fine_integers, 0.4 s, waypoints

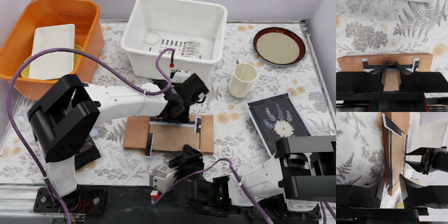R 144 -27 36, 76 47 -45, 52 -3 85, 40. L 273 0 45, 53 -4 -85, -7 -100 0, 26. Camera -118 8 775, 48 2 -88, 3 -100 -1
14397,-2713,3613,14668,18976,13908,3971,27253,37,4472,29949,-961,8643,2573

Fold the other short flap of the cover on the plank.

14396,-2708,3616,14668,18976,13910,4002,26363,939,6695,30328,-1539,7868,2610
